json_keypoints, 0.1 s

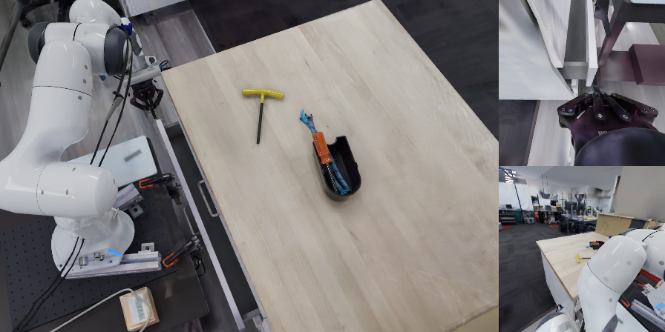R 229 449 -226, 2 -65 -76, -100 -2 -1, 0. Camera 250 -436 1014, 16 41 -90, 93 -38 0
{"arm": {"points": [226.4, 526.8, -134.9, 239.1, 448.8, -225.6, 219.1, 448.3, -225.8]}}

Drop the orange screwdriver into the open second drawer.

{"arm": {"points": [211.3, 528.8, -36.5, 224.4, 465.3, -138.0, 204.4, 464.5, -138.1]}}
